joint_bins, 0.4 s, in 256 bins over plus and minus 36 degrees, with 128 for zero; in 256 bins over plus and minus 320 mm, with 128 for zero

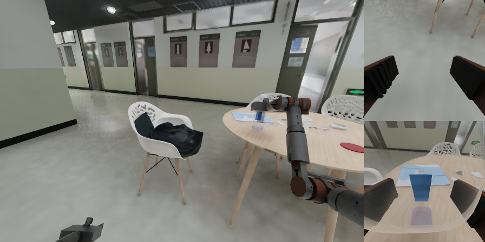R joints -26 79 109 -71 -14 64 -1, 969 -470 128, 90 -26 -34, -27 -96 0, 72. L joints -80 -90 91 -101 15 44 -19, 661 466 -434, 75 2 -66, -1 -100 -4, 72. Torso joints 155. Base. Camera 137 0 367, 94 0 -35, 0 -100 0

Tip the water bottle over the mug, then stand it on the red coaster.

123 128 128 126 129 126 129 141 128 128 128 128 128 128 128 254 128 128 128 128
